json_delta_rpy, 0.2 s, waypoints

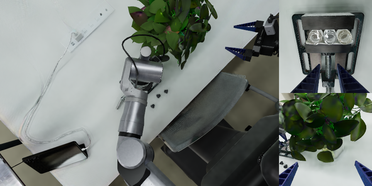R 284 -327 210, 83 38 -41, 30 -92 -25, 103. L 424 37 56, 0 1 -100, -100 0 0, 34. Camera 353 103 1002, 4 -4 -100, -71 -71 0

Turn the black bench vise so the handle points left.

{"right": {"position": {"x": -0.2, "y": -0.1, "z": -0.2}, "rotation": {"roll": -0.3, "pitch": 0.2, "yaw": 0.1}}, "left": {"position": {"x": -6.9, "y": 14.3, "z": 39.1}, "rotation": {"roll": -4.8, "pitch": 0.1, "yaw": 2.6}, "grip": 0.57}}
